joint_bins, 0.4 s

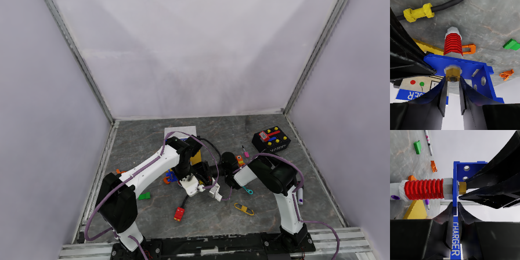R joints 36 123 49 72 -67 -94, 289 85 126, -23 97 0, -3 -1 100, 6. L joints -40 97 83 -74 -4 110, 282 128 146, 7 2 -100, -50 87 -2, 22. Camera -123 67 893, 65 -2 -76, -5 -100 -2

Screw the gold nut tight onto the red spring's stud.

129 128 127 130 130 129 0 128 129 129 128 128 128 0
